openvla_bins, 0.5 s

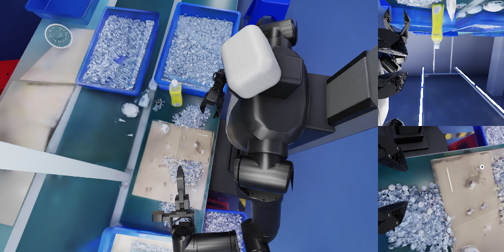R 108 -62 1070, -18 64 75, -90 -41 14, 56. L -38 181 817, -8 -99 7, -4 -7 -100, 27. Camera 1047, 0 -30 -95

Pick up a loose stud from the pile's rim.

126 131 146 128 127 129 27 128 128 128 128 128 128 77
